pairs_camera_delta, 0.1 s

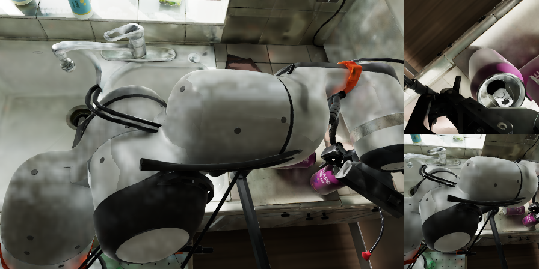R 352 108 698, -11 42 90, -80 -57 17, 87. Camera 740, 11 -42 -90

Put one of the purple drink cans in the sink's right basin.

position x=-1 y=+0 z=-1 rotation rx=-0.1 ry=+0.0 rz=-0.1
